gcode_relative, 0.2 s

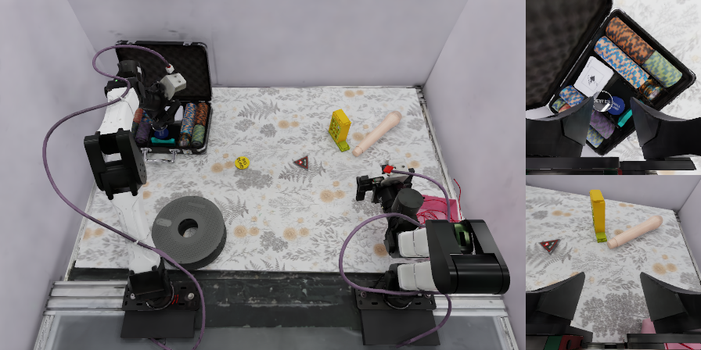R 320 -290 95, 98 11 -15, 13 -99 9, 91. L 560 349 106, 52 -39 -76, -76 -61 -21, 62. Camera -181 22 943, 51 1 -86, 0 -100 -2

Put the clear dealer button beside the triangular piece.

T2 G91 G1 X8.6 Y26.8 Z-12.1 A-0.3 B-0.1 C0.9 S61.6
